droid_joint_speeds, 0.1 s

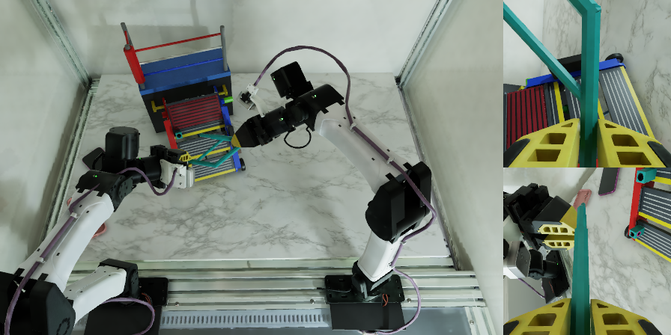R joints 32 101 97 -54 -51 1, 292 19 272, -10 84 -53, 66 -34 -67, 11. L joints -11 60 44 -24 34 84, 277 148 204, 49 -69 -53, -69 6 -72, 11. Camera -170 -5 946, 50 -1 -87, -1 -100 1

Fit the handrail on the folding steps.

[-0.01, 0.00, 0.00, -0.02, -0.01, -0.03, 1.00, 0.02, 0.00, 0.01, 0.00, 0.00, 0.03, 1.00]
